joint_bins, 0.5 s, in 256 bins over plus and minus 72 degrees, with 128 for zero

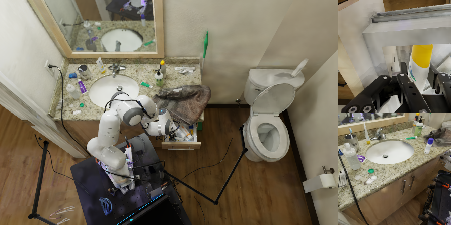R joints -58 29 -26 -141 -47 170 90, 470 21 -95, 15 -32 -94, 59 79 -17, 33. Camera 160 -505 1518, 21 41 -89, 89 -45 0

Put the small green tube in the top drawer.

128 96 133 123 144 100 109 94
